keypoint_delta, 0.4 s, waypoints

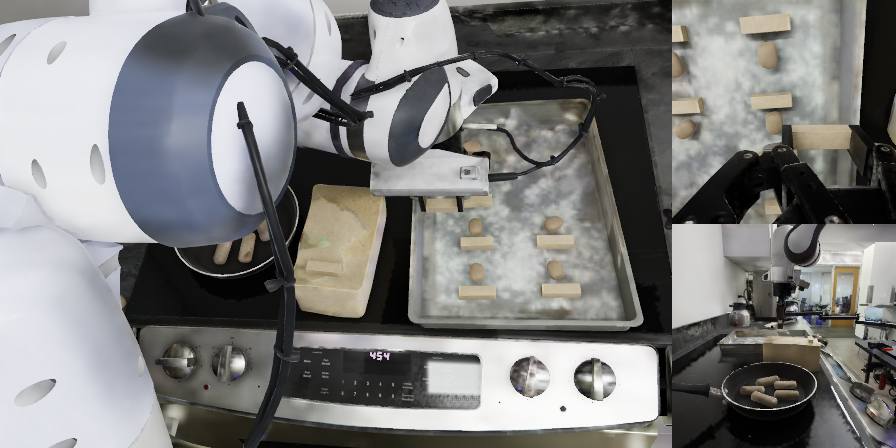R 16 763 578, 6 100 2, -98 5 17, 47. Camera 872, -14 80 59, 99 17 0

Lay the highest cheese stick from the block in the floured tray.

R614542552470501503547499486
